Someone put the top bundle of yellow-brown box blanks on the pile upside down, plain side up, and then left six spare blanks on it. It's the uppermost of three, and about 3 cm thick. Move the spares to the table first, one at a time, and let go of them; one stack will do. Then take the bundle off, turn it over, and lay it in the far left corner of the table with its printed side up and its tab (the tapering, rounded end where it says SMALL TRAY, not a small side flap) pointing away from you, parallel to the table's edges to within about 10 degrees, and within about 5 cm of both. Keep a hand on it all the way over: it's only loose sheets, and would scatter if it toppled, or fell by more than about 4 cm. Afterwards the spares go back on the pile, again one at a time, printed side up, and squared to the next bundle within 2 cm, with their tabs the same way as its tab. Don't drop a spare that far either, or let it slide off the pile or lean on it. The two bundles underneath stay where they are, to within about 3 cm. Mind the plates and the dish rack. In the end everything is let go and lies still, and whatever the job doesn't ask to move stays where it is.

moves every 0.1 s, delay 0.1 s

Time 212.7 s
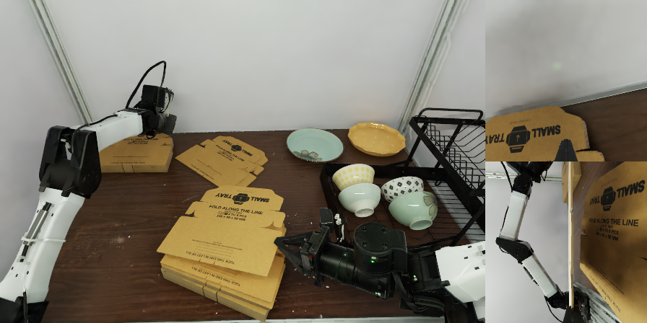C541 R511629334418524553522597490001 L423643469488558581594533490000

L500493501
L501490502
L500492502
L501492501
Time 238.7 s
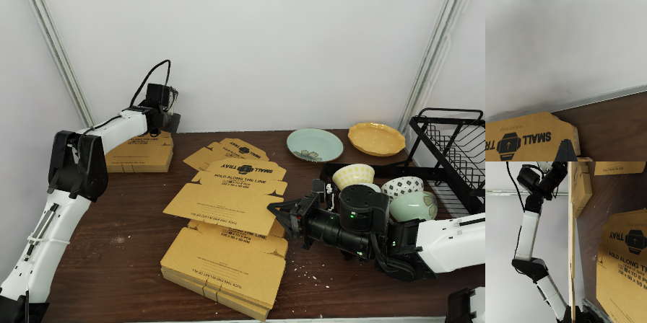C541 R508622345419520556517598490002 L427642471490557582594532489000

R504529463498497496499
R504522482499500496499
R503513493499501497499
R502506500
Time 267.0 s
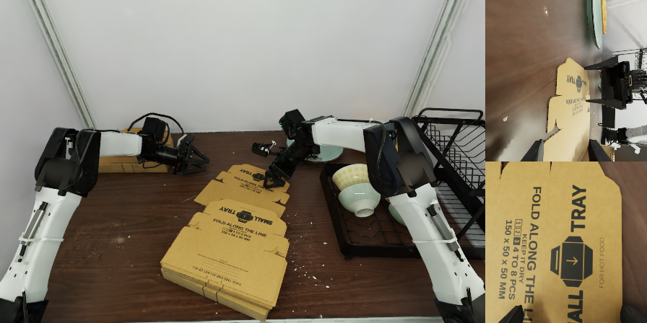C541 R514664419452586517545507589080 L463656427593538503538409484040

R491499496499497502500
R495499496499498502500
R500499496
R501499496
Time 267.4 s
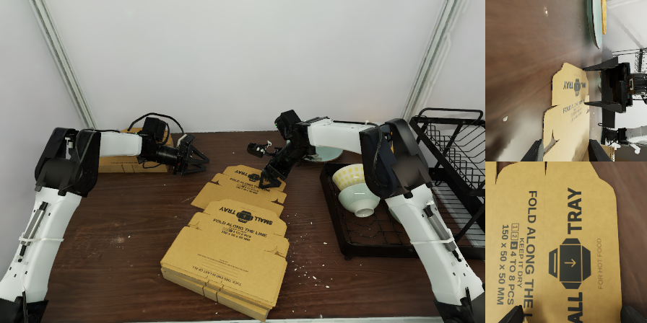C541 R511664419451585518543506590080 L463656427593538503538409484040

R501499496
R501499496
R501499496
R502499496
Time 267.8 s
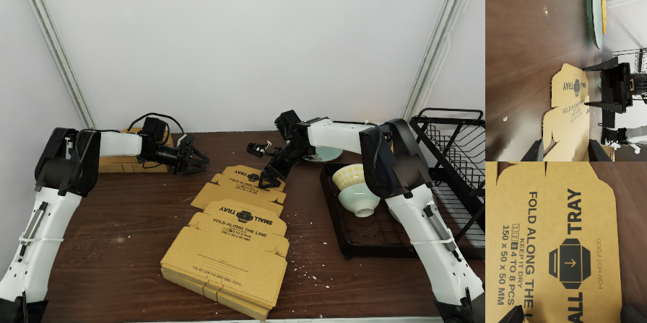C541 R511664419450585517542507590080 L463656427593538503538409484040

R503499496
R503499496
R503499496
R503499496
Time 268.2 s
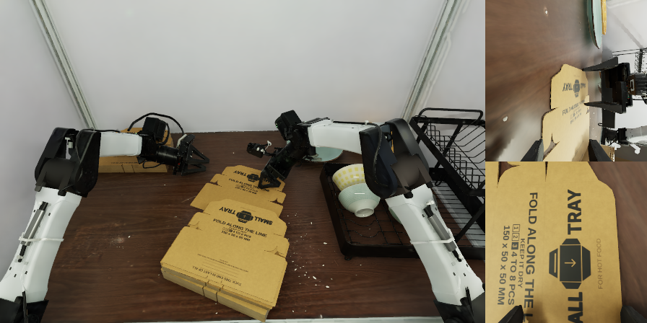C541 R511664419449584517542507590080 L463656427593538503538409484040

R503499496
R502499495
R500500495
R500499495
R500500495
R500499495
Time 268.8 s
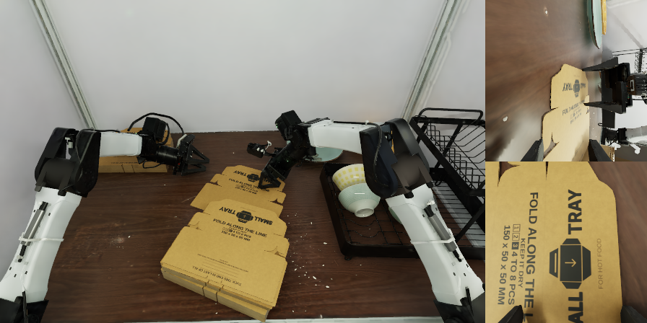C541 R511664419449584517542507591080 L463656427593538503538409484040

R500498495
R500497495
R500497495
R500496495
R500495495
R500495495
R499494495
R499492494
R499491494
R499488494
R499485494
R499482493
R498478493
R497475492
R496472493
R495469494
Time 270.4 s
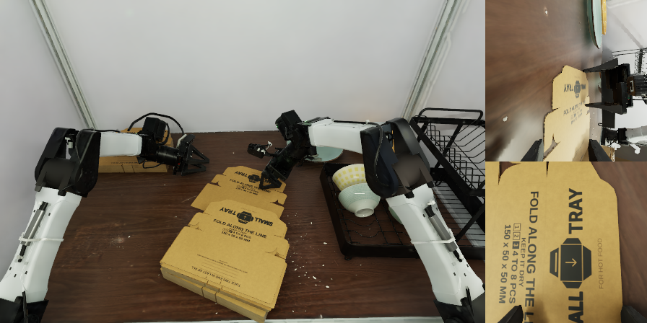C541 R512664418450586515542508590080 L463656427593538503538409484040

R493466496
R492464497
R490463498
R490466498502499502500
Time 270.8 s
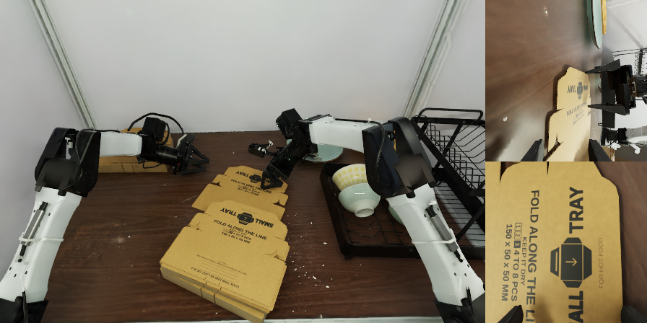C541 R512662417452586514543509590080 L463656427593538503538409484040

R490469498
R490473498502499502500
R490475498502499502500
R490476499502499502500
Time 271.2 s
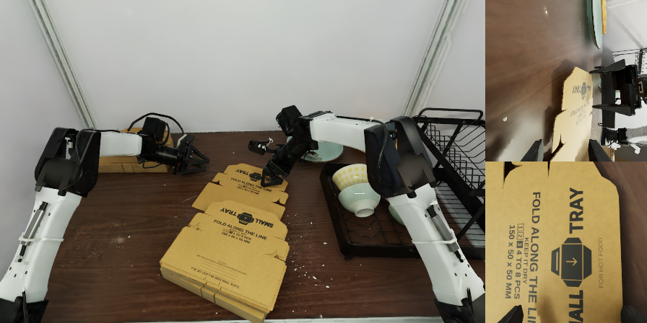C541 R512660417452586514543509590080 L463656427593538503538409484040

R490476498502499502500
R490477499503499502500
R490478499503499503500
R490479499503499503500
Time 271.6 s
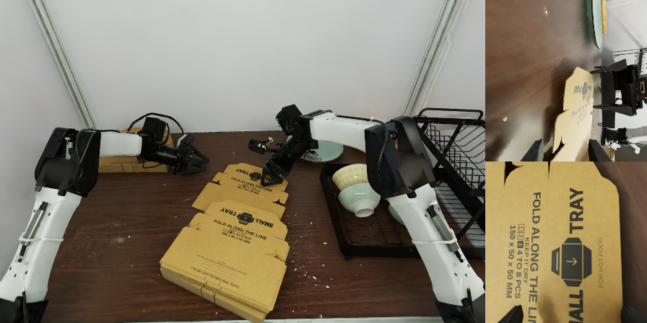C541 R512659417452587514543509590080 L463656427593538503538409484040

R490481499502499502500
R491486500502499502500
R491494501
R492500501503499502500
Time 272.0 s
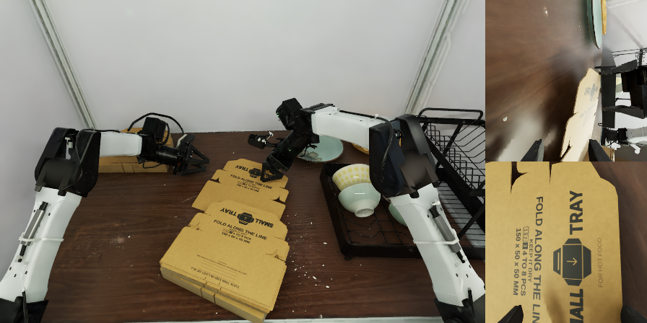C541 R512654416452586514544510589080 L463656427593538503538409484040

R492501502503499502500
R493501502503499502500
R493502502503498502500
R493502502503498502500
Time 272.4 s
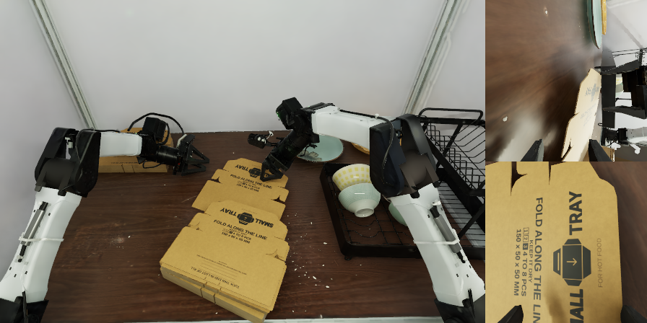C541 R512654416452586515544510589080 L463656427593538503538409484040

R493501501502498502500
R494502501
R495501501
R495501501
R495501501
R495502501
R495502500
R496502499
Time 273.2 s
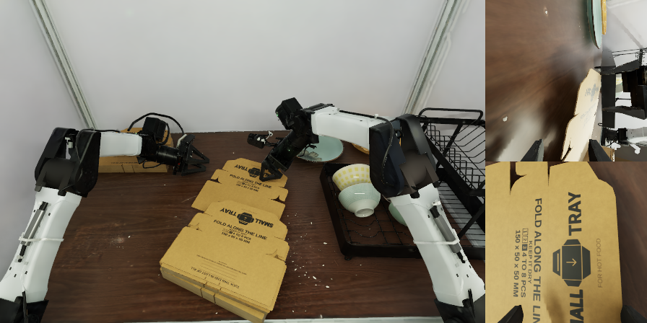C541 R511654417451586515544509590080 L463656427593538503538409484040

R497502499
R499503499
R499503499
R500503498
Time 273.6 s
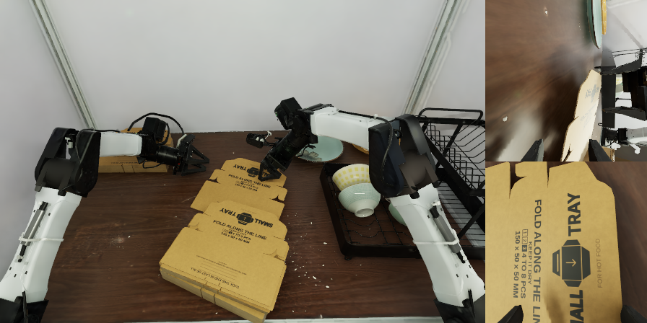C541 R511654417451585516543508590080 L463656427593538503538409484040

R500503499
R500503498
R500503499
R500503498
R500502498
R500502499
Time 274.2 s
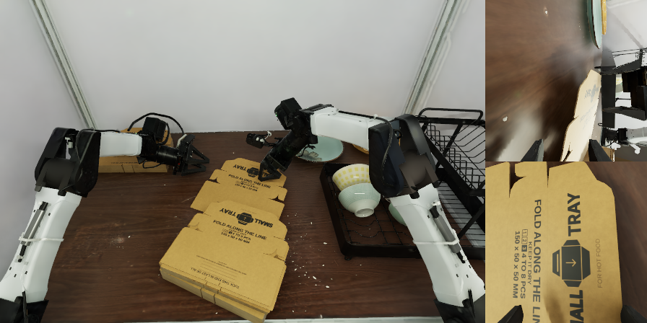C541 R510654417450585516543508590080 L463656427593538503538409484040

hold
hold
L506500495
L511499489501501500500
L518500485502501499500
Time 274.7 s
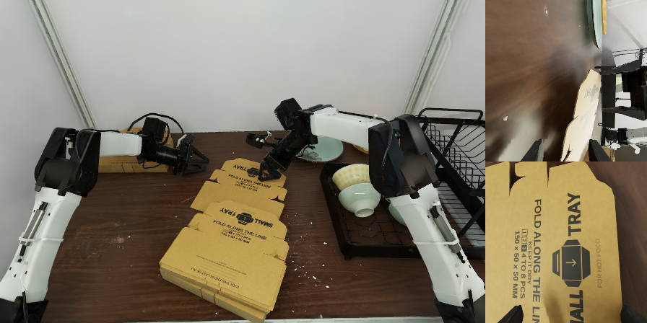C541 R510654417450585516543508590080 L463657426593538503538409485040

L524498486504501499500
L526497488505500499500
L524496490505500499500
L518497491504500499500
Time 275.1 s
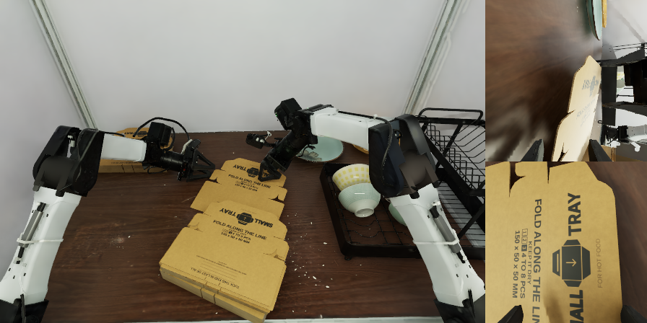C541 R510654417450585516543508590080 L470657420593537501537409483040

L513497493503500499500
L512491495504501496500
L513485497504502494500
L512482496502502492500
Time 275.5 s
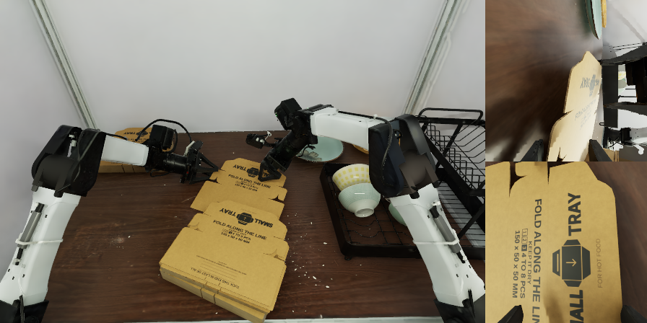C541 R510654417450585516543508590080 L471658420593537504537409482040

L512479495501503490500
R501500504 L510478494499504489500
R503499509 L509477493497505488500
R509488515 L509476493494505488493
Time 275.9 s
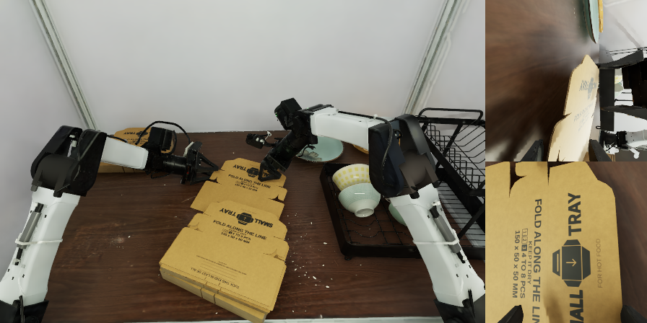C541 R510653417450585516542508590080 L471657420594534506534407486040

R516481520 L509476494493506488493
R532467518501509499500 L509480499494505489479
R552454519505520495500 L509485505495504491483
R570442517510534493500 L509494510494503494472
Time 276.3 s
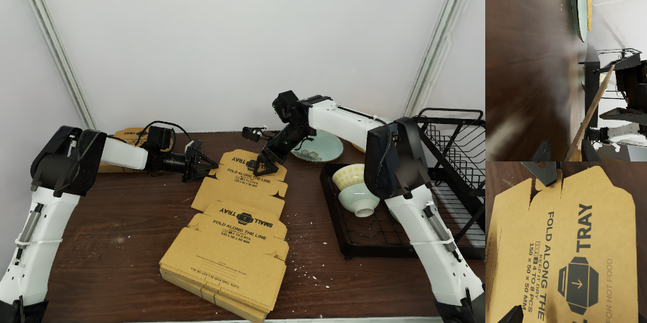C541 R507648414444582507537517591080 L472652419597525501525404489021

R579422516514544494500 L508505513489501497480
R581414508518550495500 L508519523486498500486
R579410498519552497500 L500546535476491507494
R577425488517550497500 L494552542474488509500
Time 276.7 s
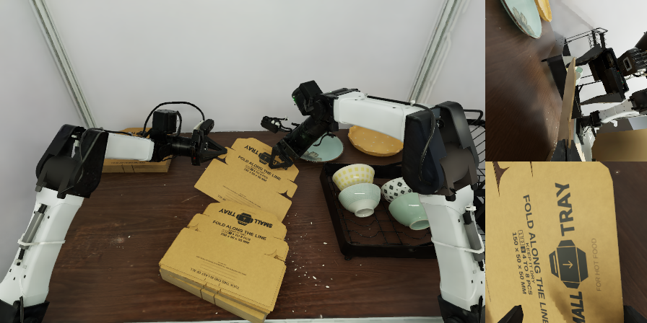C541 R522632406450583524562514577081 L480639423599515494513404475002

R575441494518548496500 L496538536482491506500
R570462510518543494500 L499520521491495503500
R566476518516538493500 L501511512496497502500
R555482529516531493500 L500516506495498502500
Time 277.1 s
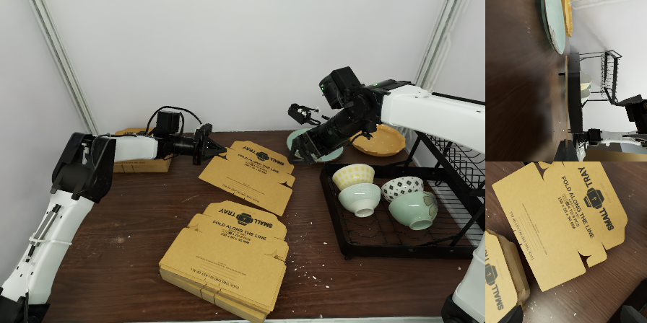C541 R533620391457582537578513561081 L479643430598518498517402487001

R546482535516526493500 L499521504495498502500
R540481540517522493500 L499521504495499502500
R538481541517521493500 L499520504496499502500
R537481540516520493500 L499519504496499501500
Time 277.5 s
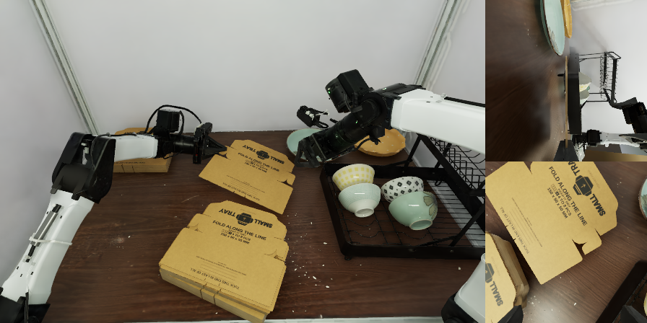C541 R535620390459583539581513557081 L479644431598518498518402488002

R537481539516519493500 L499518502496499501500
R534482536516518493500 L499512501
R532483532514515493500 L499504501
R526487526512513493500 L499497501
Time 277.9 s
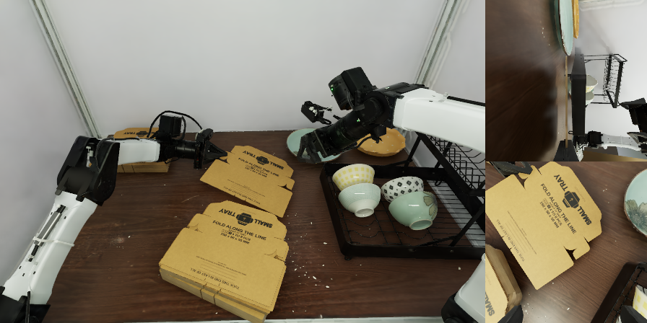C541 R539617395463580548586509550081 L479650431598520498519402493002

R519493518508509493500 L499495501
R514498512505507494500 L499495501
R510500507503505494500 L499495501
R508501505502504495500 L499495501
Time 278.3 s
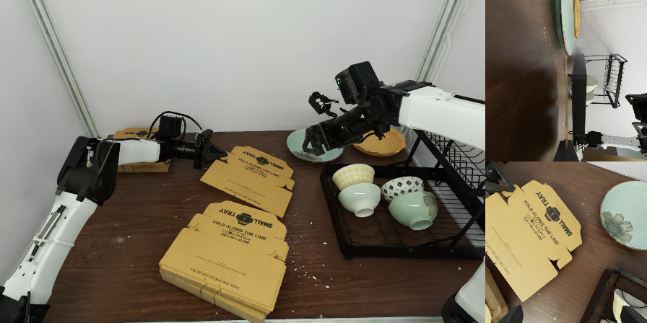C541 R542615399469578555589504546081 L479650431598520498519402493002

R506502503501502497500 L500495501
R503501501 L500496501
L500496501
L500496501
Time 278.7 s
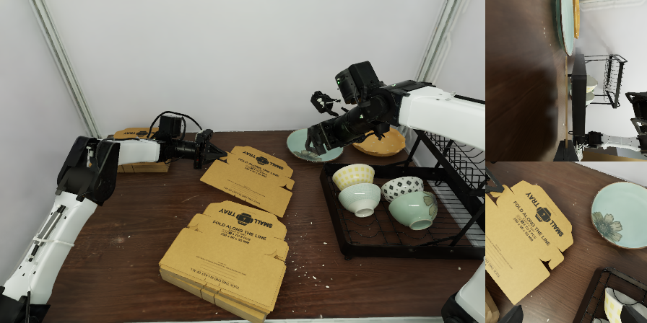C541 R544615399472578557590501543081 L479650431598520499519402493002

L500496500
L500496500
L500497500
L500497500
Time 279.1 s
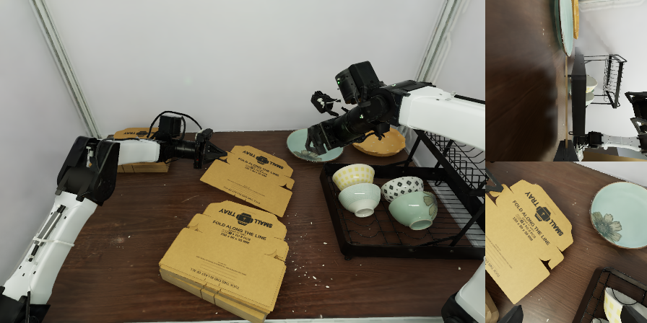C541 R544615399472578557590501543081 L479649431598519499519402493002

R499501499 L500497500
R498501499 L500497500
R499501499 L500497500
L500497500
L500498500
L500498500
L500498500
L500498499
L500485499498500501500
L500472498496500502500
L501445500498500501500
L502419503501499500500
L501394497512499497500
L499383490521498494500
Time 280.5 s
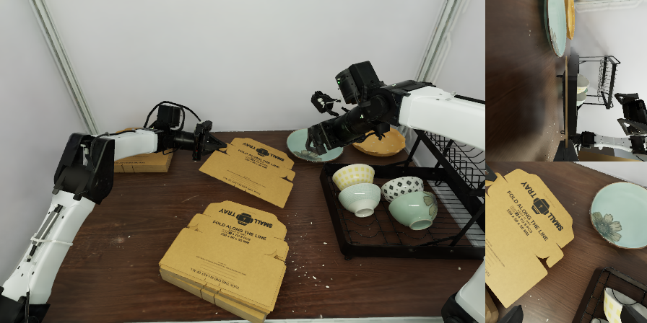C541 R544615399472578556590501544081 L479633433598519499519402491002

L492421460514498496500
L486466436504498499500
L483507420495498502500
L484523419494498503500
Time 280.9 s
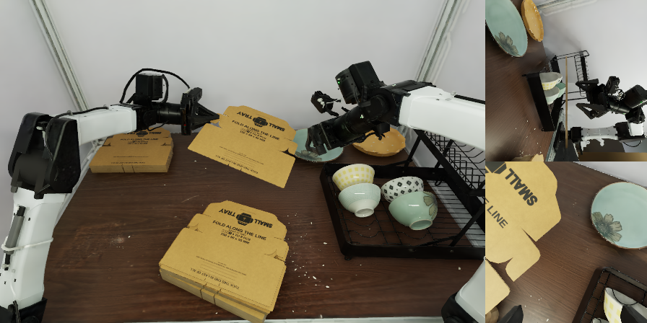C541 R544615399472578556590501544081 L474611416599515502516403482002

L485523420496498502500
L487516418498498502500
L489507418
L489503421503500499500
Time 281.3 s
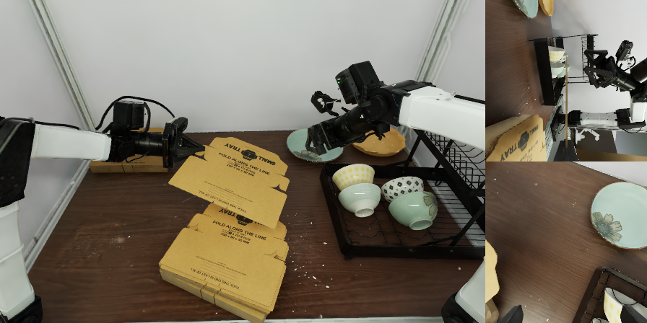C541 R544615399472578556590501544081 L467617390598519502519402490002

L491509433504501499500
L493519443
L497532461497501502500
L499542473493500504500
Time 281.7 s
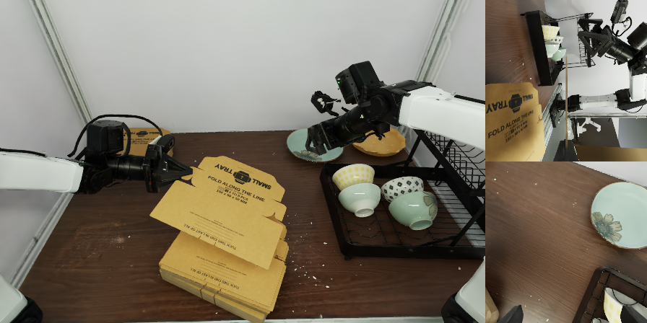C541 R544615399472578556590501544081 L463618371599517501517402485002

L501534486493500503500
L502527492495499503500
L503521494496500502500
L503521495495500503500
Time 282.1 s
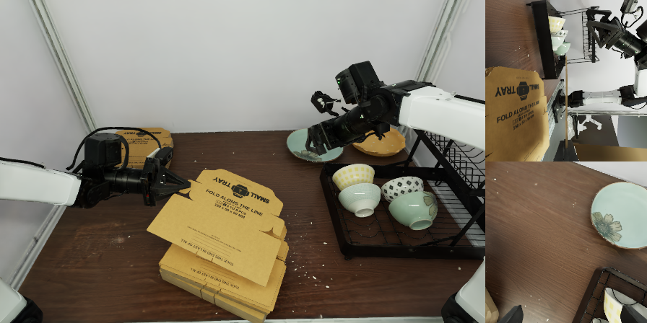C541 R544615399472578556590501544081 L463621369599517501517402486002

L503522494494500503500
L503523494494500503500
L502521494494500503500
L502514496496500502500
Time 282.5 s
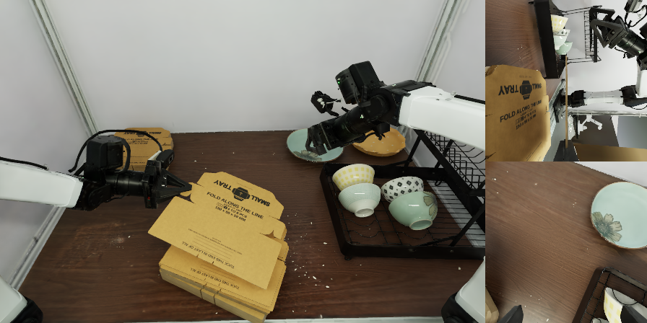C541 R544615399472578556590501544081 L463625368598519500519402490002

L501504499
hold
hold
hold
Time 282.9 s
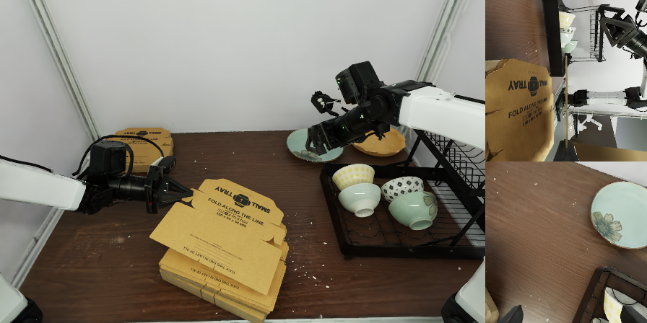C541 R544615399472578556590501544081 L463627367598520500520402492002

L503504500503500499500
L505508500504500498500
L505515499504500499500
L503519499503500501500
L500517500502500502500
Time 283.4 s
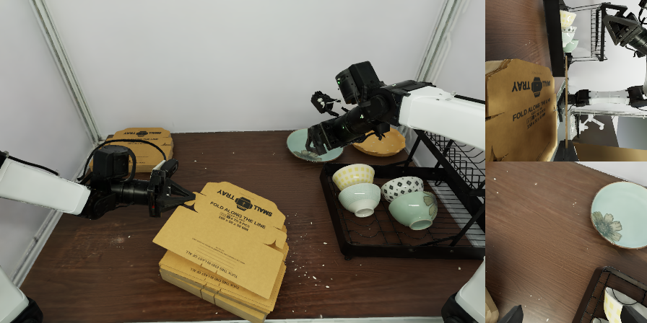C541 R544615399472578556590501544081 L465631367598520500520402491002

L499515501503500503500
L499516498503500507516
L498518496502500510516
L498520494502500515529
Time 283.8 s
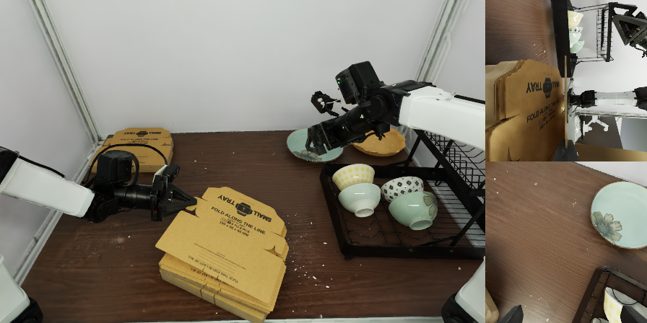C541 R544615399472578556590501544081 L465635367597524501524403489016

L498519494503501518517
L498513496507501520519
L498506500511501521509
L496504502513501521505
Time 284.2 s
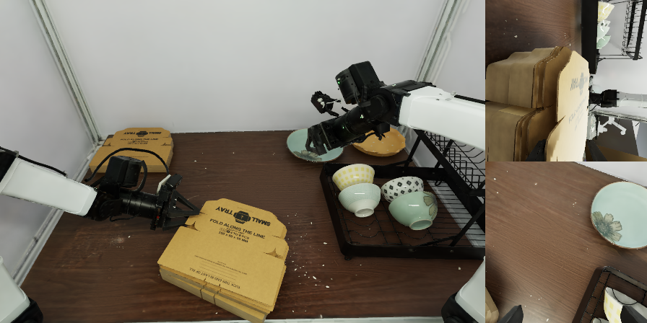C541 R544615399472578556590501544081 L465642364592540501540409488040

L494507503513501522500
L493509504512501522500
L492509505511500522500
L491507506509499519500
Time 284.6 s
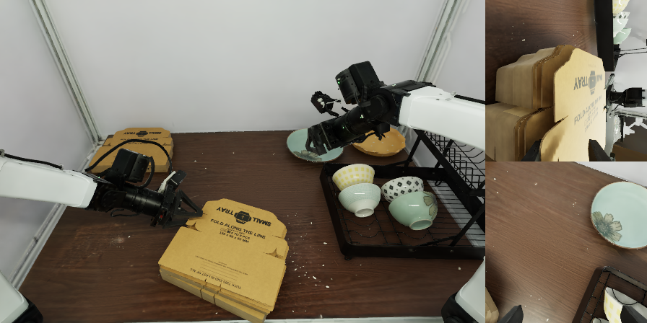C541 R544615399472578556590501544080 L466643364585553503552418478040

L490506507508498516500
L488503509506499512500
L486500510505499509500
L482498510504499506500
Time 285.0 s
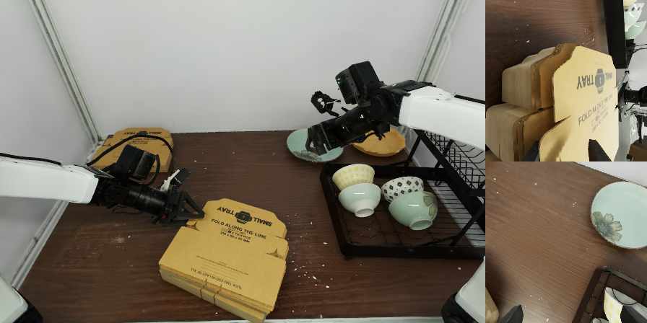C541 R544615399472578556590501544080 L466643363580559504558423472040

L480496510502499504500
L476488515501497502500
L475481518501496501500
L481482514501497500500
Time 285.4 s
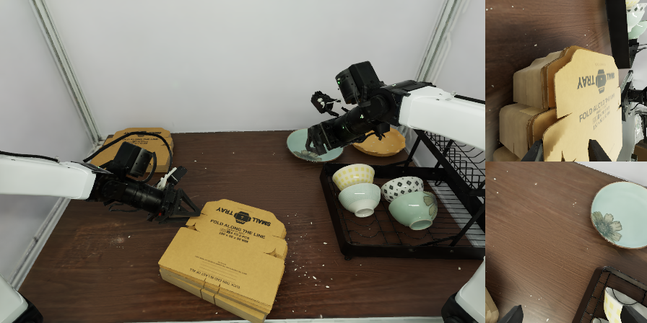C541 R544615399472578556590501544080 L461643366579561505560425473040

L489482508
L496482504503501499500
L498482503503501498500
L499481504504501498500
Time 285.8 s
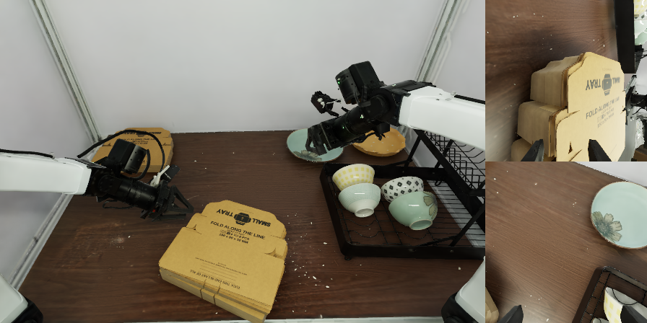C541 R544615399472578556590501544080 L459643367578562506562425476040

L499480505504501498500
L499482505504501498500
L499488504503501498500
L499497500
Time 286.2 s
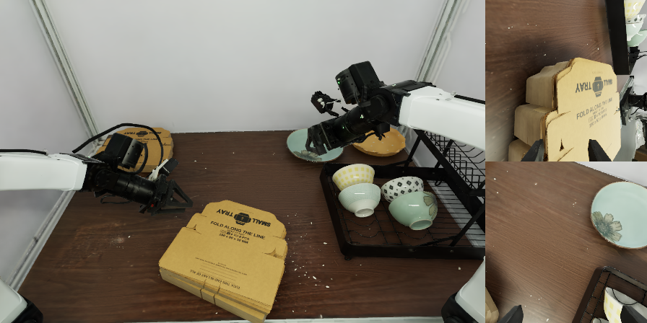C541 R544615399472578556590501544080 L459638369579561509560426471040

L500503497
L500503497
L500503498
L500503499
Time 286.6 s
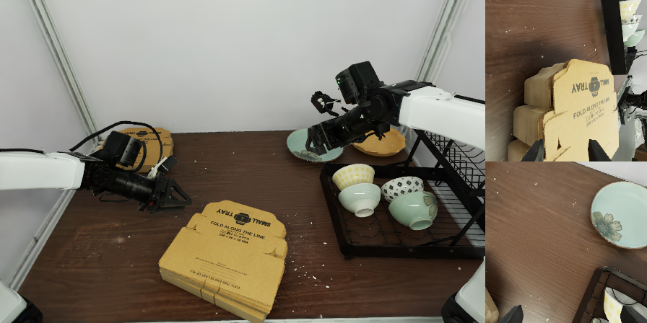C541 R544615399472578556590501544080 L458637369579560508560425471040

L500503499
L500503499
L500503499
L500503499
L500503499
L489494495499496500505
L478486490499494500505
L460470481499486500511
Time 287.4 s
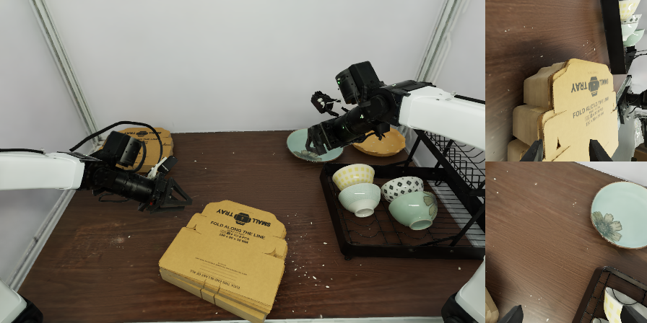C541 R544615399472578556590501544080 L457637368579560509560425472044

L447456475499479500508
L445455472498477501511
L447462473496477502506
L457482478492482503507
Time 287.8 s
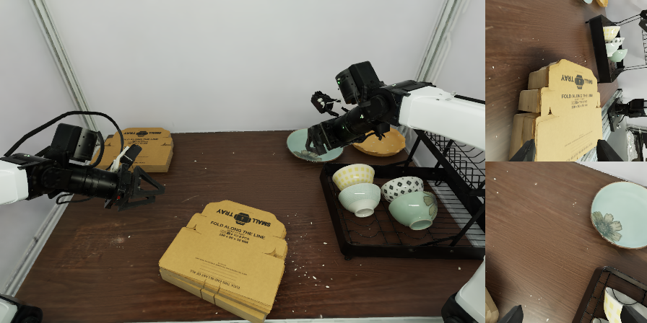C541 R544615399472578556590501544080 L442618362579555528561424477057

L465497481489487504500
L479506488489492504500
L489507492492495504500
L496503496496498503500
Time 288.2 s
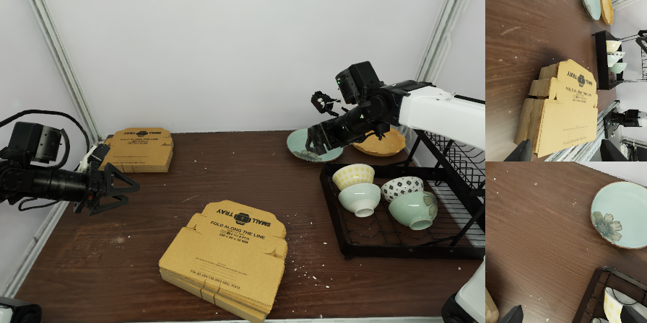C541 R544615399472578556590501544080 L434617357575559531564424490060

L497499500499498502500
L497498502
L497497503
L498497503
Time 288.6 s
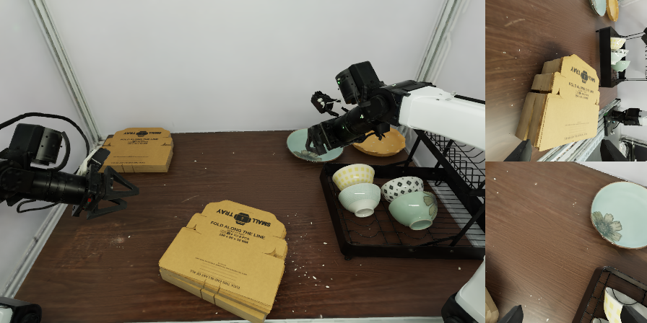C541 R544615399472578556590501544080 L433618356574560530565424492060

L498496503
L499496503
L500497501
hold
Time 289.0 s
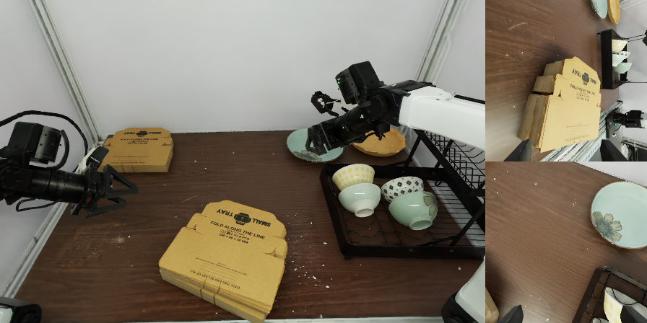C541 R544615399472578556590501544080 L433617357573560532566425491060

hold
hold
hold
hold
